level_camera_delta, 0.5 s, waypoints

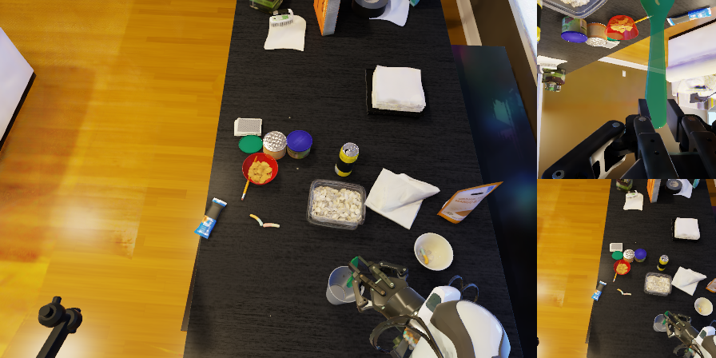R 198 801 193, -49 47 73, -83 1 -56, 21. Camera 1137, 0 89 45, 100 0 0

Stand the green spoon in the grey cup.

R498602500498499500479
